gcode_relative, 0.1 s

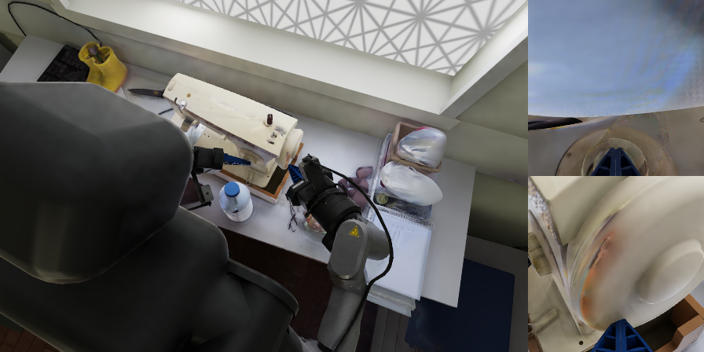R 336 -148 197, 42 75 -51, 87 -49 1, 0. L 302 -29 174, 45 -81 -38, -2 42 -91, 0. Camera 71 -205 962, 27 14 -95, 47 -88 0

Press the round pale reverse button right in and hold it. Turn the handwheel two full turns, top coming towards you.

T1 G91 G1 X0.3 Y-1.2 Z-0.3
